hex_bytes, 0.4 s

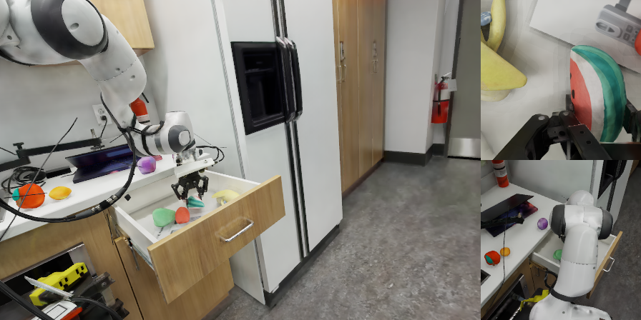R -240 391 814, -3 100 -1, -89 -3 -45, 47. Camera 458, -5 29 96, 99 15 0

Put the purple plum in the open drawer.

8058037F87FE7F980C173
